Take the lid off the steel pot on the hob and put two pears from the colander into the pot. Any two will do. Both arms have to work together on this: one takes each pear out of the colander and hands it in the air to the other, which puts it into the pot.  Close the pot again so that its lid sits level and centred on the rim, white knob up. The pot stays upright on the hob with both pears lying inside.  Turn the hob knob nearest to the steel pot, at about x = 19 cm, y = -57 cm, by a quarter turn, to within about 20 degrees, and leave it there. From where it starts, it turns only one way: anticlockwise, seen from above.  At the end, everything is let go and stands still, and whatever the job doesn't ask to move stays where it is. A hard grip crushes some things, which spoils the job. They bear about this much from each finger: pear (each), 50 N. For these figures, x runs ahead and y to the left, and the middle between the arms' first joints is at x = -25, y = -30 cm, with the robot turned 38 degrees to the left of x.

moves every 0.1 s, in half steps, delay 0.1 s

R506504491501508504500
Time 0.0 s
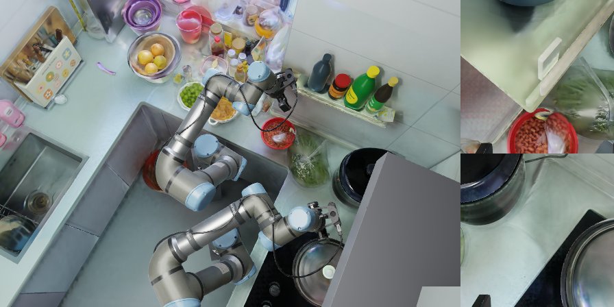C570 R588852307547588509521499402088 L559849439548587511522500402088

R520518467505530515500
R539536430509558530500
R551556393513584541500
R552570365516602547500
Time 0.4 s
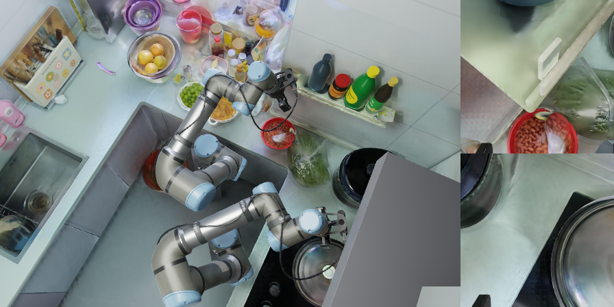C570 R592856299537593502497504400088 L559849439548587511522500402088

R544580349518610548500
R532578349516604545500
R519570369514586537500
R507546412508556524500
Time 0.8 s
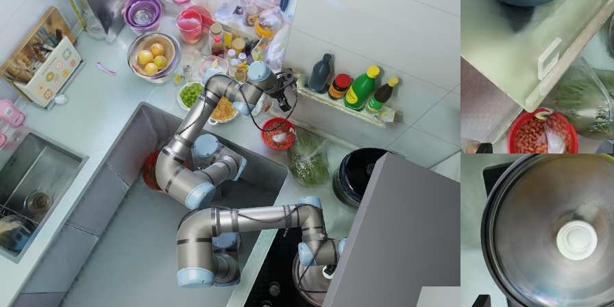C570 R599870273508600498436503423088 L559849439548587511522500402088

R501522460504526511500
R500504490502506502500
hold
hold
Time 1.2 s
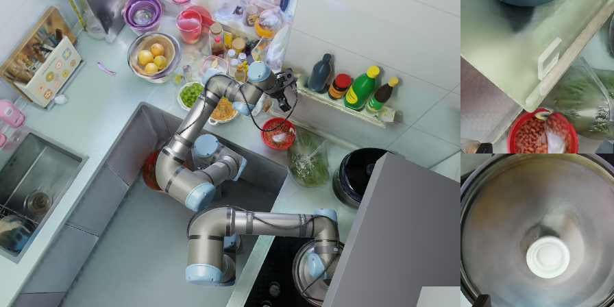C570 R600874265500600500423500436088 L559849439548587511522500402088

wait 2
R504534499
R509608497
R503676494
R495664495
